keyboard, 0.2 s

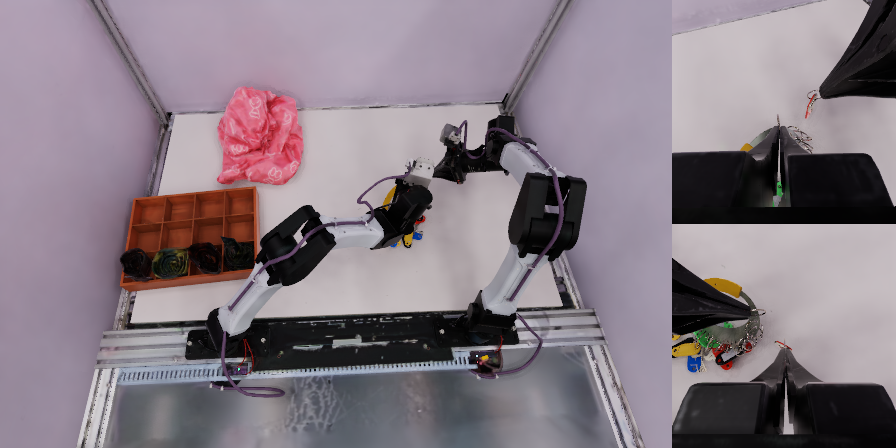R 266 839 600, -83 49 28, 30 -2 95, 2. L 202 849 570, 28 22 93, 96 2 -29, 2. Camera 947, 0 89 47, 100 0 0

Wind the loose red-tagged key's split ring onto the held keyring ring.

R> x2 L> x2
